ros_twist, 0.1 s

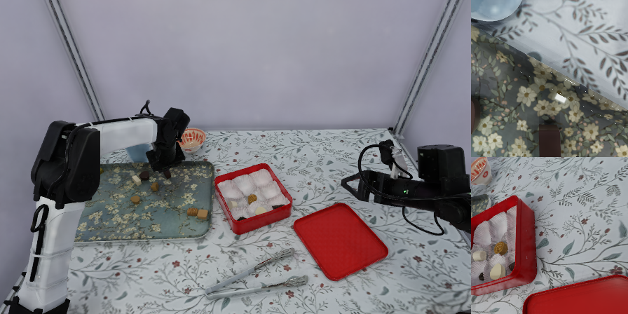R 315 -259 160, 67 53 -52, 29 -83 -48, 92. L 500 276 51, 41 24 -88, 52 -85 1, 30. Camera -160 14 667, 75 4 -66, 3 -100 -3

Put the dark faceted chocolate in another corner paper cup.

right_twist: {linear: {x: 0.000, y: 0.000, z: 0.000}, angular: {x: 0.00, y: 0.00, z: 0.00}}
right_gripper: {position: 0.092}
left_twist: {linear: {x: 0.001, y: 0.001, z: 0.003}, angular: {x: 0.00, y: 0.00, z: 0.00}}
left_gripper: {position: 0.029}
